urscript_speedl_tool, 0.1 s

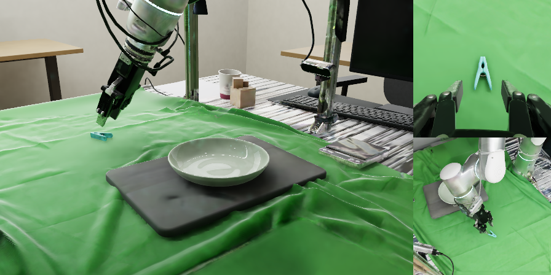R -242 304 922, -47 87 18, 35 0 94, 45. Camera 362, 0 36 93, 100 0 0

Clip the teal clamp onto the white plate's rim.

speedl(in_tool([-0.005, 0.003, 0.026, 0.00, 0.00, 0.00]), a=5)
rq_move(135)
